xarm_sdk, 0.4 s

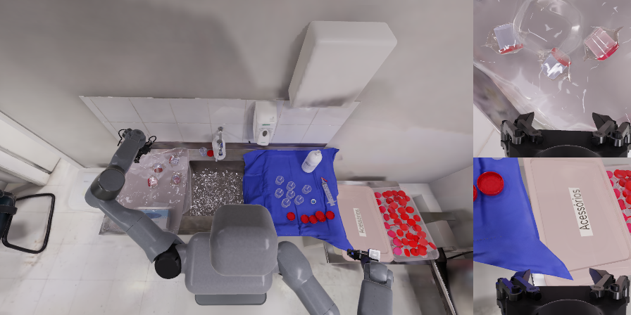R 45 -708 430, 34 -30 -89, -21 -95 24, 89. L 580 552 512, 15 21 -96, -84 54 -1, 89. Camera -20 -11 1637, 47 -2 -88, 0 -100 2
right.set_servo_cartesian([44.8, -708.0, 430.0, 164.9, -22.8, -6.8])
right.set_gripper_position(850)
left.set_servo_cartesian([580.1, 551.9, 512.3, -179.1, 15.3, -122.7])
left.set_gripper_position(850)

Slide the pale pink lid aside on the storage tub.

right.set_servo_cartesian([44.8, -708.0, 430.0, 165.0, -22.8, -6.8])
left.set_servo_cartesian([583.0, 500.7, 490.8, -182.0, 19.4, -149.1])
